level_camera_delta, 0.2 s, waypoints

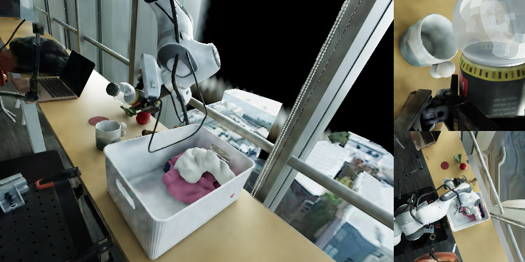R -165 296 683, -69 65 31, -32 -67 67, 68. Camera 512, 10 48 87, 98 -21 0

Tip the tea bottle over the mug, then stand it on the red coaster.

R483513541507515506460
